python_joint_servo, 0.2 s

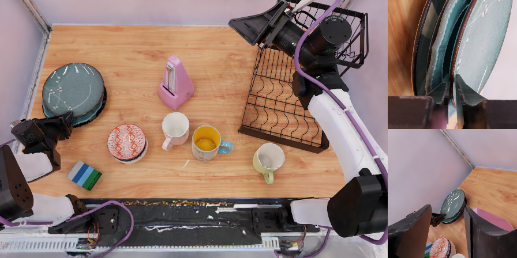R joints 7 85 70 26 -43 49, 412 -124 380, 64 76 13, 63 -43 -65, 40. L joints 27 88 17 42 14 -75, 337 397 43, 86 18 -49, 50 -3 87, 6. Camera -28 -12 819, 37 -2 -93, -1 -100 2
right.servo_j([0.119, 1.481, 1.220, 0.453, -0.748, 0.853])
right.gripper.move(0.040)
left.servo_j([0.479, 1.541, 0.291, 0.737, 0.245, -1.301])
left.gripper.move(0.006)

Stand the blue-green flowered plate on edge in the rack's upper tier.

left.servo_j([0.479, 1.507, 0.305, 0.699, 0.239, -1.309])
left.gripper.move(0.000)
